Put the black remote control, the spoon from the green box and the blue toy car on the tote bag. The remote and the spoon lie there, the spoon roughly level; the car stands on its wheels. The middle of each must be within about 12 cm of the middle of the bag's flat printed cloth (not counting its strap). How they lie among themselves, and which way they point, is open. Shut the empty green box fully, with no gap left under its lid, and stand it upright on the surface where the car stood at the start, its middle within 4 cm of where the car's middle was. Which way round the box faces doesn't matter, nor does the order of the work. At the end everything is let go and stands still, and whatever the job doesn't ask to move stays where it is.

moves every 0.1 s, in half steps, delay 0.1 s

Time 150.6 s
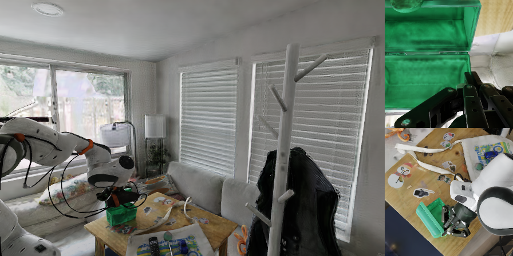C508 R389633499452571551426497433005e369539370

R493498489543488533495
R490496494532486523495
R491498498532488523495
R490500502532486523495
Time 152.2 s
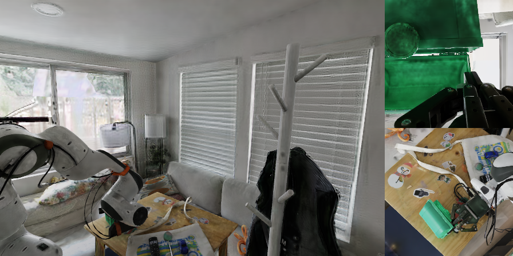C508 R390635496432524570428499430004e381537380

hold
R501500496
R500500494
R499500494
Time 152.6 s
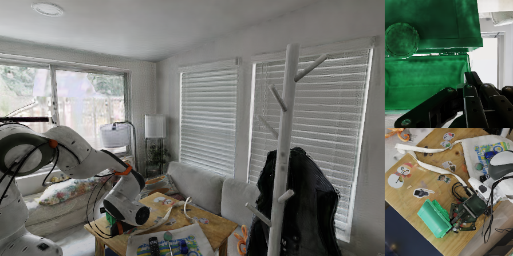C508 R390635497431523569429500429005e382537382

R499500494
R499498494
R499498496
R499498496
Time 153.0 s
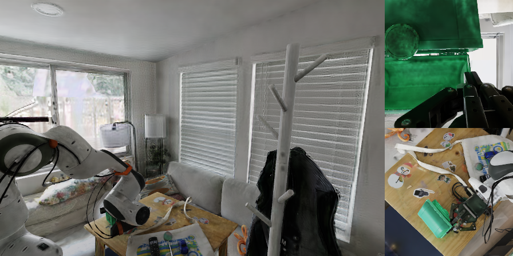C508 R390635496431523568430500429004e382537382

R500496498
R500496498
R500496498500502500517
R500496498500502500517
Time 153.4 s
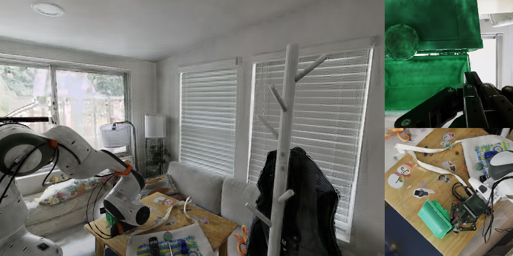C508 R390635496431524568430500429005e382537382

R500498498500502500516
R500500498498502500507
R500504498
R500506498
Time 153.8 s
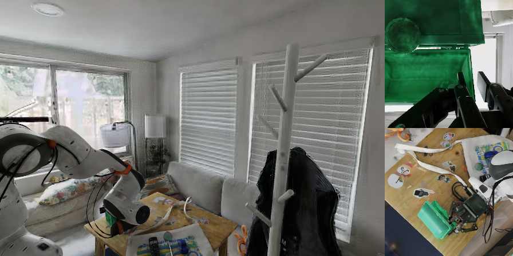C508 R390634496431523568430501429022e382537381

R500506498
R502504500
hold
hold
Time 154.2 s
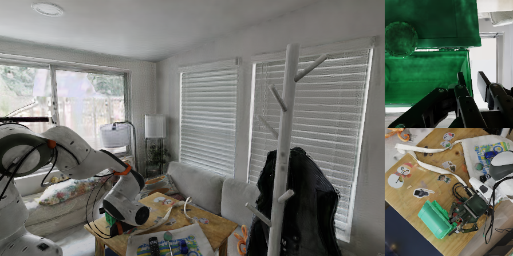C508 R390635496431523568430500429022e382537381

hold
hold
hold
R514512482494500493500
R530524464489500488500
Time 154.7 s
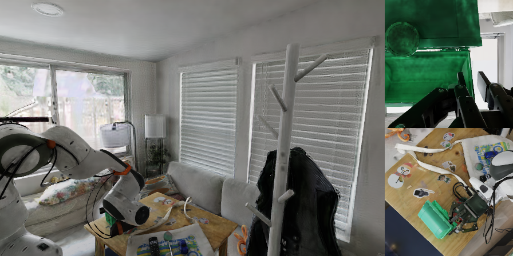C508 R391635496431524569429500429022e382537380

R541526451486500485500
R545520450486500485500
R542514452488500486500
R536510456488498486500
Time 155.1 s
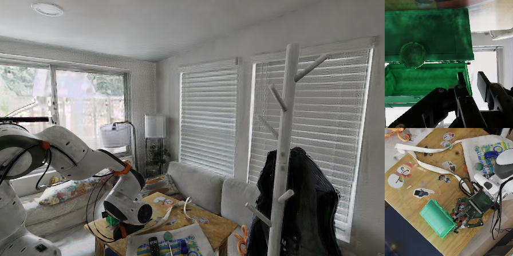C508 R397639490434534567429500430022e380537378

R535502458486498487500
R533494459486498487500
R532468463482500484500
R529446468478500479500
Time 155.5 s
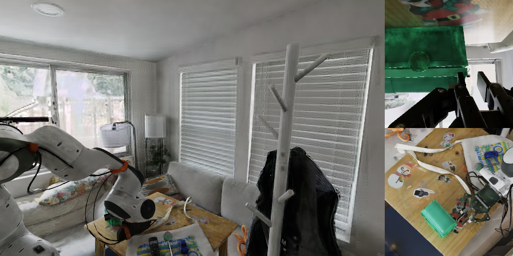C508 R402640483436543564429500429022e377538373

R527424475477500475540
R522408480477500473540
R513430486483500482540
R506458492489500490540
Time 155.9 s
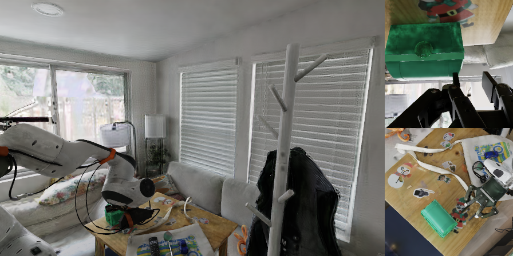C508 R406631479443558558429500430038e370540364

R501488496495498497540
R501506496496496501535
R500512498496496501527
R500510498496496501518
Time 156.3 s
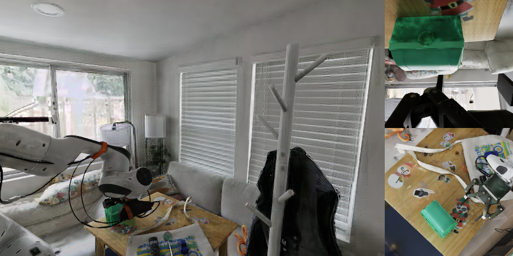C508 R407626479445561558428502430074e366542359

R500508500496496501509
R498504500
hold
R499496502
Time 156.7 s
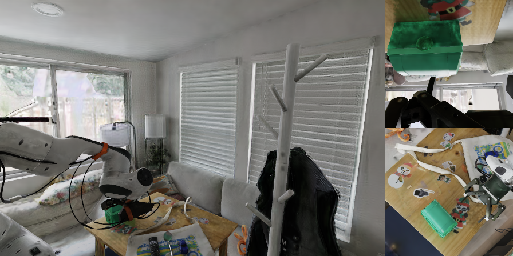C508 R407628478445562556429500430087e366541360

R500494502
R500494502
hold
hold
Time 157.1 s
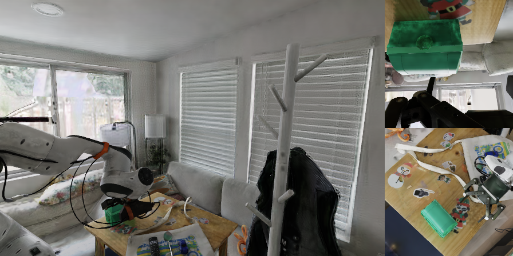C508 R407627478444562555429500429087e367541361

hold
hold
hold
hold
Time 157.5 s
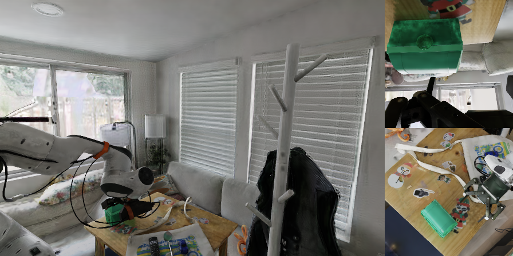C508 R407627478444562555430500429087e367541361

hold
hold
hold
hold
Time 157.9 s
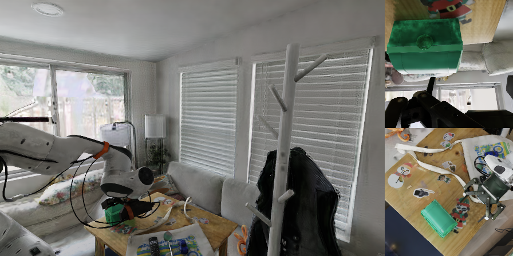C508 R407627478444562555430500429087e367541361

hold
hold
hold
hold
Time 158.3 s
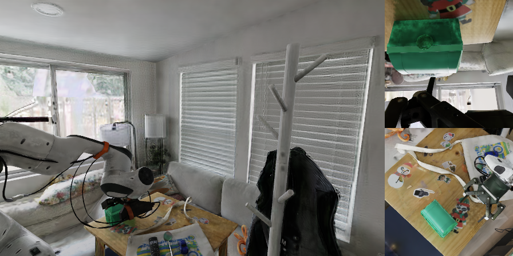C508 R407627478444562555430500429087e367541361

done
